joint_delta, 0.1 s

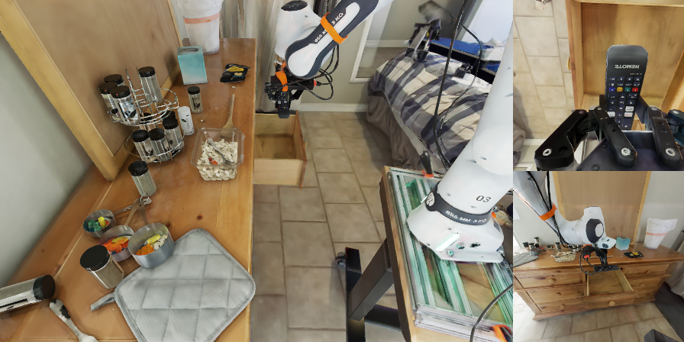R joints -34 16 0 -123 -18 149 57, 498 -357 36, 7 -22 -97, 97 26 1, 44. Camera 387 509 507, 17 -71 -69, -97 -24 0

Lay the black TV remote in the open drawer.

R505557479557487497538460
